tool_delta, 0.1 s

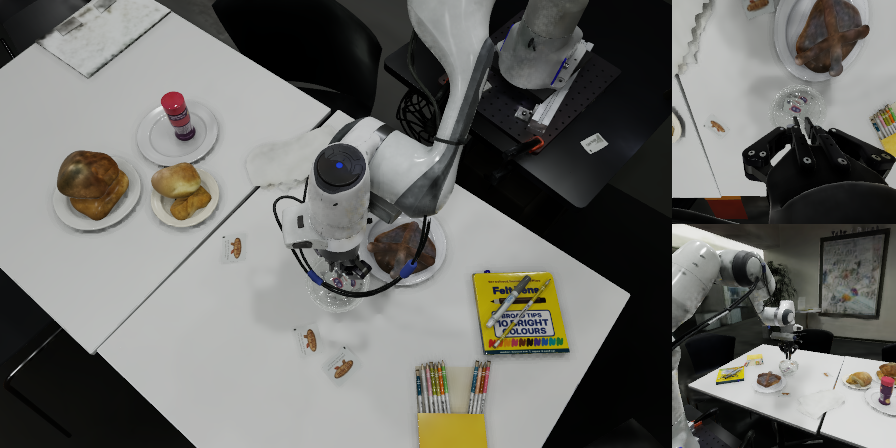R 6 931 383, 0 100 0, 76 0 -64, 17. Camera 1037, 0 89 46, 100 0 0

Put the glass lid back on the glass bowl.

R502501500500500500517
